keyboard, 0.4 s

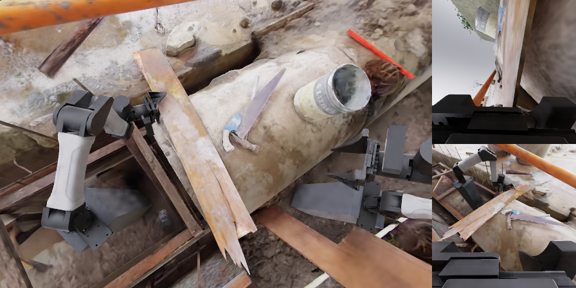R 392 475 79, -69 67 27, 36 -1 93, 73. L -125 793 407, 91 11 40, 0 96 -26, 50. Camera 884, 13 96 24, 99 -13 0

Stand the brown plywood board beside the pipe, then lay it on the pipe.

L> f2 s1 x50
